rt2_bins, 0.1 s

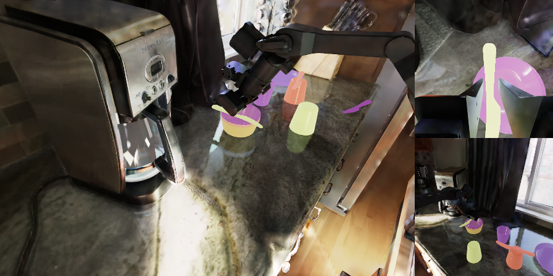R 515 60 85, 49 2 -87, 6 -100 1, 22. Camera 189 547 420, 52 -60 -61, -75 -67 2

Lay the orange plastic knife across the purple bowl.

0 130 118 137 128 126 119 150
